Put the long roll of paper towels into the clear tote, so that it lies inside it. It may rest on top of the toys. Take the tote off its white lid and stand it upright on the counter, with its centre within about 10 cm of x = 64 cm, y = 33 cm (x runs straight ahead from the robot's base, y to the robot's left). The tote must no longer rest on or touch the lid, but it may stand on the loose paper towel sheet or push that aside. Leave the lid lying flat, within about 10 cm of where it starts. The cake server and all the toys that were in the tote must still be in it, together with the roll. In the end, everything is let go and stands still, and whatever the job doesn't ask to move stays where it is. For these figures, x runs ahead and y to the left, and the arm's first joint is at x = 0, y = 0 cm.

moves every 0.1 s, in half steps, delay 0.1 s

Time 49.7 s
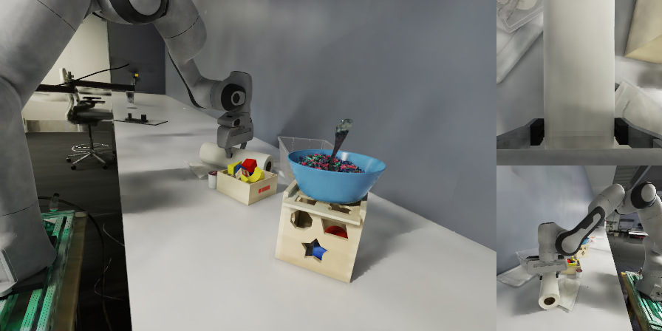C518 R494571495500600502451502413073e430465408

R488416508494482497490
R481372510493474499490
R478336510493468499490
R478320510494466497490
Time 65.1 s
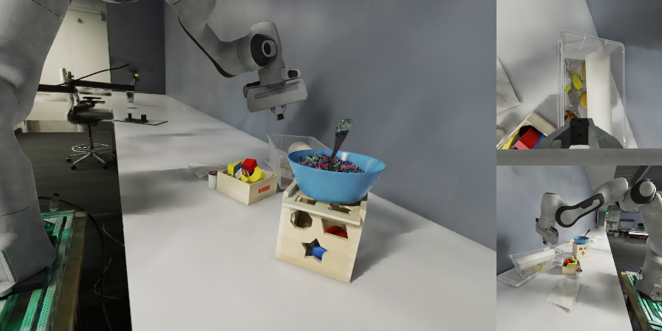C518 R529532479530595502595469506000e432459394

R496514502499500504540
R493530502499498510540
R489552503499498516531
R486570504498498523509
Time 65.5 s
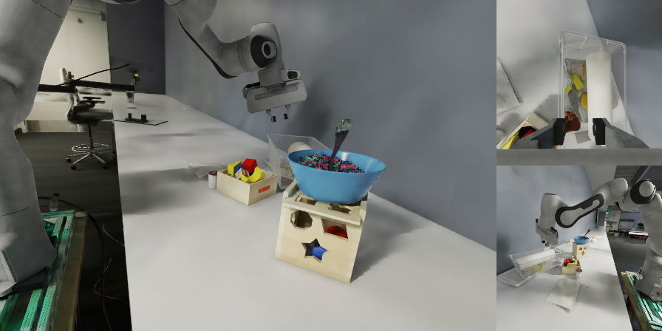C518 R529534480530595502595470506036e433459395

R483580504499496526500
R482582505499496528500
R489576506500494524500
R493572507501494520500
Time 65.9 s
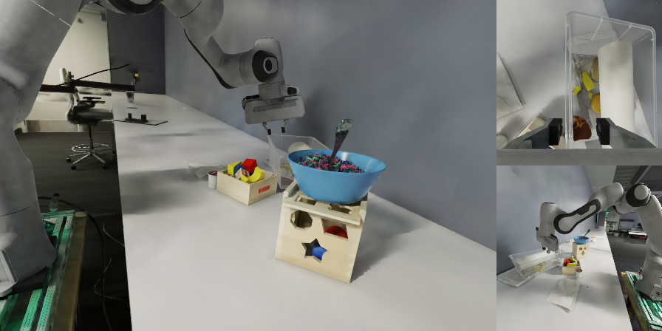C518 R527546480521598500598479505039e437463396

R499568507501494514500
R502568507502494510500
R505556507502494507500
R507546507503494506500
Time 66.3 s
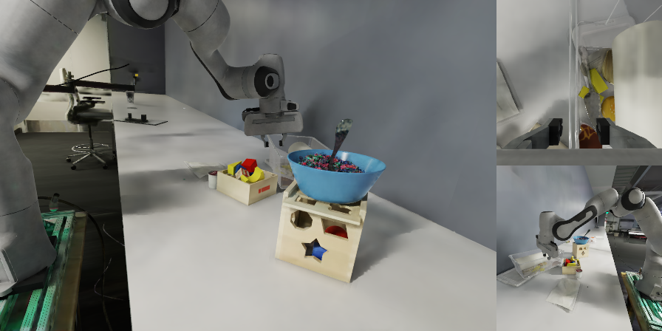C518 R526557480515599500599485505039e441468398

R506526505503494503461
R506508505501494501461
R504498504501494501477
R506494503501494501500
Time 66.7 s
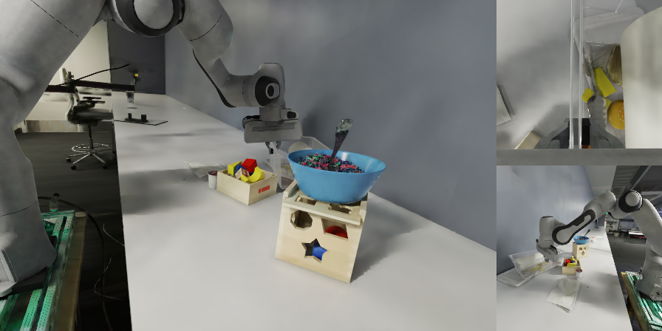C518 R527562480514599501599486505002e443470398

R504494501501494501500
R501496501500494503500
R501496501
R501496501
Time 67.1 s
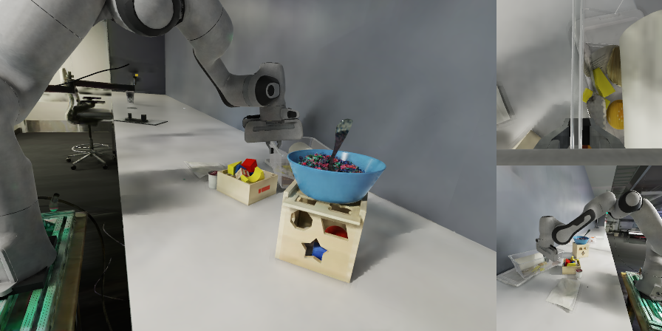C518 R527562481514599501599486507002e443470399

hold
hold
hold
hold
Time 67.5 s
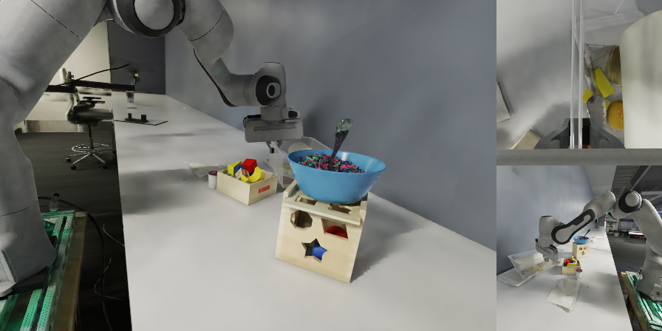C518 R527562481513599501599487508002e443471399

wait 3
R499492501501502496497
R499486501500500492497
R499474501501500484497
R499462504500500476497
R496450504500502473497
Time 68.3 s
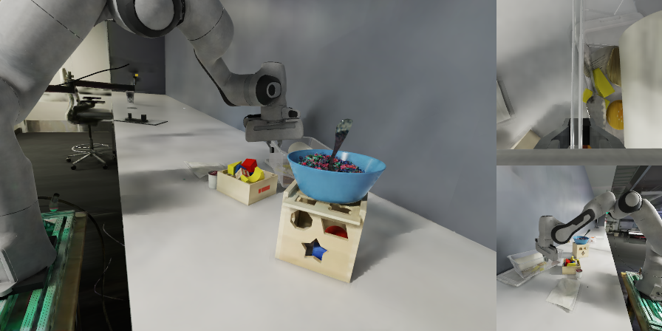C518 R528561482514599502599486509002e443470399

R492442503497502473497
R487444499497504479497
R486448498496504483497
R490462491496504486497
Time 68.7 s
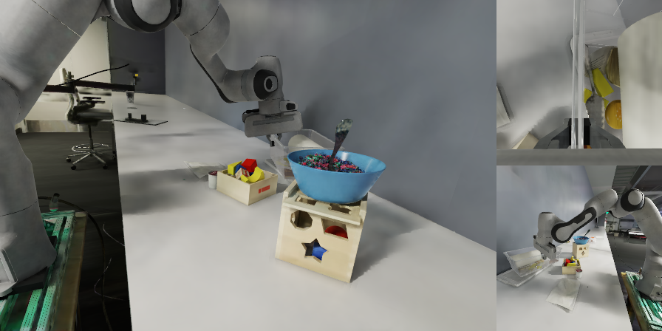C518 R527556485520598503598480509003e440469400

R492476485495504488497
R493484481494504489497
R493488481494504489497
R493488481495504490497
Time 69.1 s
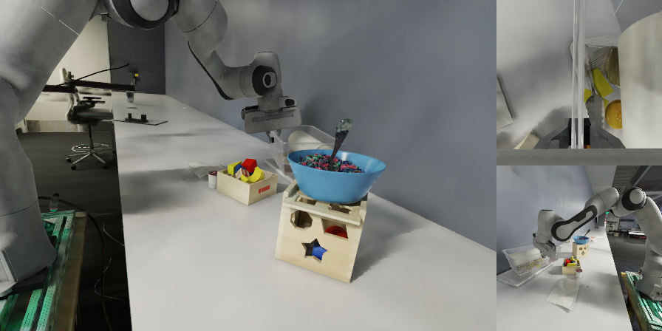C518 R527553486521598504597479509003e439467400

R495486482495504490497
R492486485495504490497
R494488489498502493497
R496492496
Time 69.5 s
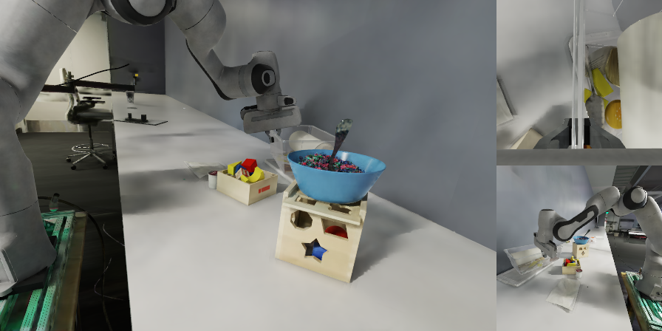C518 R527552484524597501597476508003e438466399

hold
R503504500
R504506501
R506506503
